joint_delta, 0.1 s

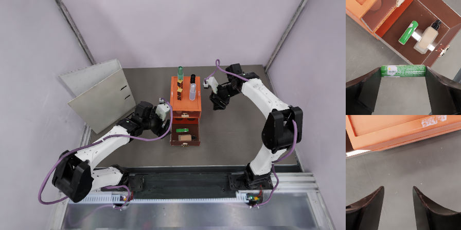R joints 13 100 85 -54 -29 -54, 361 -163 148, 17 55 -81, 95 -31 -1, 44. L joints -32 68 42 -16 20 9, 244 93 130, 40 -65 -65, -78 -61 12, 67. Camera -155 30 924, 51 3 -86, -1 -100 -4

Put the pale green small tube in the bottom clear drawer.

R500500500500500500501 L387527587488284291459
